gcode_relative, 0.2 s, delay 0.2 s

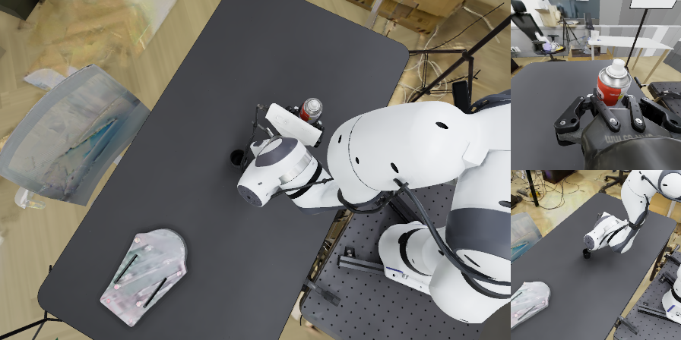R 439 -172 141, 1 -91 -42, -100 0 -2, 54. Camera 382 203 973, 11 -17 -98, -84 -55 0

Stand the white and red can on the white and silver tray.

G91 G1 X0.0 Y-0.3 Z0.5 A0.0 B0.0 C0.0 S13.7
